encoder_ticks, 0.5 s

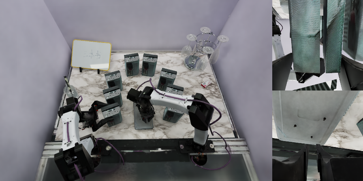R joints 59 109 84 -66 1 41, 147 -13 78, 0 -1 -100, 31 -95 1, 17. L joints 20 56 36 -72 52 -89, 164 203 159, 26 -74 -62, 94 34 -2, 85. Camera -146 61 940, 50 -1 -87, -2 -100 1
2717,3288,3008,1300,2057,2514,17,2280,2687,2457,1232,2643,1040,85

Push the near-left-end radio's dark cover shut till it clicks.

2715,3295,2997,1322,2059,2512,17,2282,2714,2377,1364,2637,1040,84
